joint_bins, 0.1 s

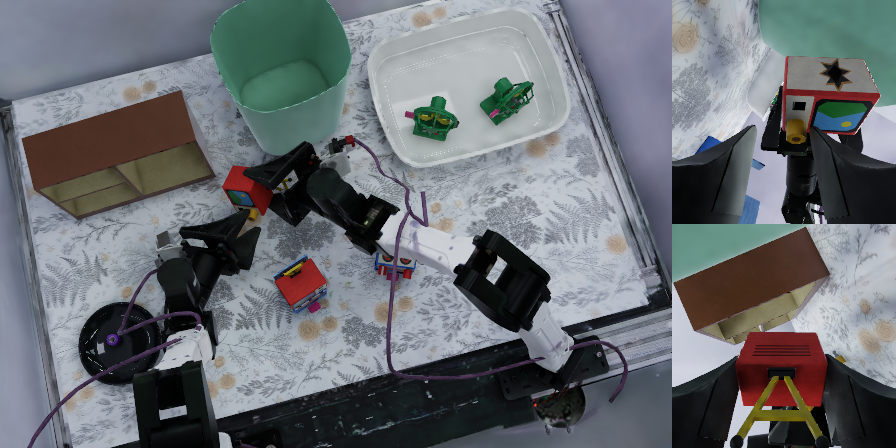R joints 41 123 81 17 2 100, 449 115 132, 72 55 -43, -42 -14 -90, 76. L joints -4 99 31 46 30 -101, 391 162 112, 77 -55 -33, 47 14 87, 49. Camera 57 88 1387, 22 -6 -97, -27 -96 0

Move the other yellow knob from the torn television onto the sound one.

128 128 128 128 128 128 98 128 128 128 128 128 128 135
